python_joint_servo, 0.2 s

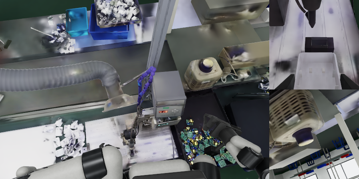R joints -158 148 -116 -141 -33 -57 -70, 195 -268 362, 76 -4 -64, 35 86 37, 89. L joints -38 92 -97 -110 14 -47 -22, 144 157 81, 7 -91 -42, -100 -8 1, 37. Camera 24 81 1063, 44 -4 -90, -10 -100 0
right.servo_j([-2.750, 2.581, -2.023, -2.464, -0.582, -0.996, -1.225])
right.gripper.move(0.089)
left.servo_j([-0.659, 1.601, -1.698, -1.922, 0.244, -0.822, -0.391])
left.gripper.move(0.037)

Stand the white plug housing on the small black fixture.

left.servo_j([-0.657, 1.593, -1.704, -1.930, 0.229, -0.823, -0.368])
left.gripper.move(0.000)
